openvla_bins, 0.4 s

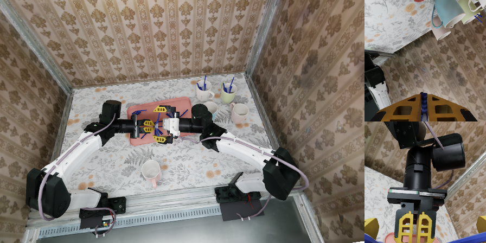R -102 9 775, -99 -5 11, 4 -100 -7, 90. L -128 23 860, 88 3 47, 0 -100 7, 3. Camera 961, -2 -54 -84

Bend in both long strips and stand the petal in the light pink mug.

129 128 124 112 137 124 202 128 128 128 128 128 128 0
